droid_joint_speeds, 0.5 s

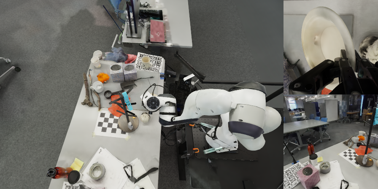R joints 31 15 -48 -137 -19 151 5, 489 -210 180, -1 -36 -93, 7 93 -36, 13. Camera 538 254 1244, 2 -46 -89, -100 -4 0

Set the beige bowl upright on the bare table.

[0.43, 0.27, 0.20, 0.18, -0.22, -0.43, 1.02, 0.85]
